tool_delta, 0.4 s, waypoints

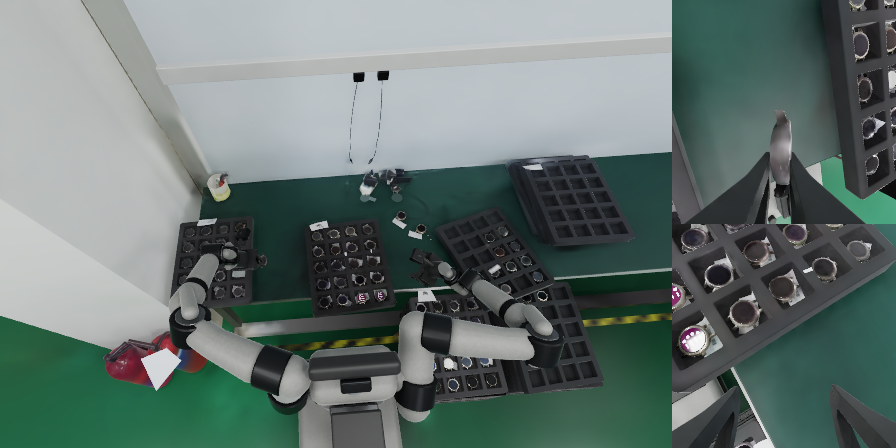R 259 1182 474, -58 74 35, 43 -9 90, 57. L -294 1178 501, 44 86 27, 90 -43 -8, 11. Camera 1316, -1 87 49, 100 1 0

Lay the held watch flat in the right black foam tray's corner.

R621459585509522470501 L515581533479485511489
